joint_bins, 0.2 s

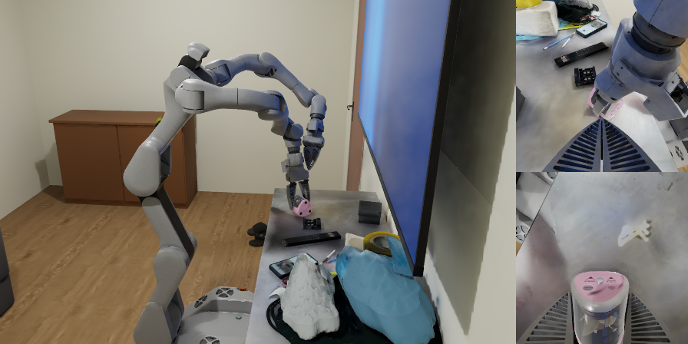R joints 37 13 -121 -79 22 -56 58, 438 72 36, 14 -21 -97, 81 58 -1, 76. L joints -62 55 152 -80 -59 -25 -59, 475 188 179, -11 -66 -74, -99 17 0, 0. Base. Camera 455 -1830 887, -10 93 -34, 99 11 0

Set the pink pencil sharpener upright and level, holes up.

128 128 128 128 128 128 128 145 128 128 128 128 128 128 128 1 128 128 128
